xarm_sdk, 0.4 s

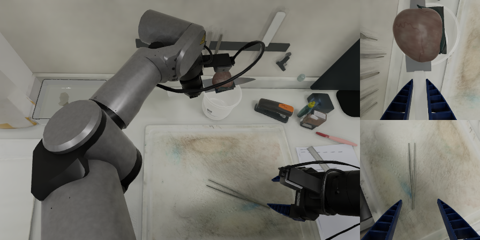R 231 -117 104, 17 40 -90, 92 -40 -1, 66. L 547 88 152, 21 -32 -92, -97 -20 -15, 23. Camera 143 201 722, 45 -9 -89, -4 -100 8
right.set_servo_cartesian([230.9, -117.1, 103.7, -179.6, -25.6, 66.1])
right.set_gripper_position(551)
left.set_servo_cartesian([547.1, 88.1, 152.4, -170.5, -20.4, -81.8])
left.set_gripper_position(189)

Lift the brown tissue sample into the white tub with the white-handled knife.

right.set_servo_cartesian([231.3, -163.1, 120.7, -180.4, -25.1, 65.9])
right.set_gripper_position(850)
left.set_servo_cartesian([572.3, 81.1, 151.4, -169.3, -20.1, -78.0])
left.set_gripper_position(0)
